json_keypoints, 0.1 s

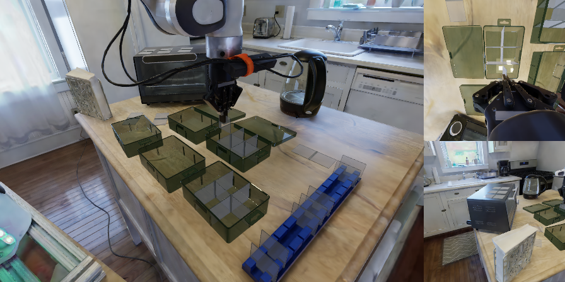R 509 -284 94, -2 0 -100, -95 32 2, 2. Camera 9 -560 384, 71 45 -54, 52 -85 -4
{"arm": {"points": [511.7, -284.0, 213.7, 519.7, -287.1, 93.5, 499.0, -280.1, 94.0]}}

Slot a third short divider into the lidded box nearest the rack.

{"arm": {"points": [511.7, -284.0, 210.6, 518.8, -286.8, 90.5, 499.8, -280.3, 90.9]}}
